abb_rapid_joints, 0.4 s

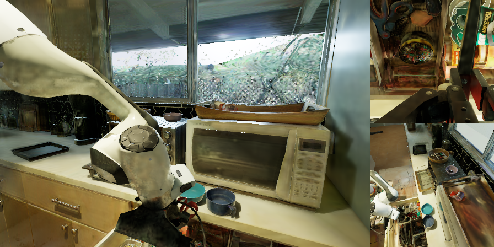R joints 11 5 -54 -139 55 146 -98, 419 -328 43, 43 11 -90, -17 99 4, 16. Camera 37 -594 433, 86 48 -18, 49 -87 0
MoveAbsJ [10.6,5.4,-53.6,-138.7,55.1,146.0,-97.8], vmax, fine, tool0;
g_MoveTo 16.0;

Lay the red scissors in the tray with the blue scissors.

MoveAbsJ [0.5,22.5,-47.7,-130.3,71.4,140.0,-114.9], vmax, fine, tool0;
g_MoveTo 0.0;
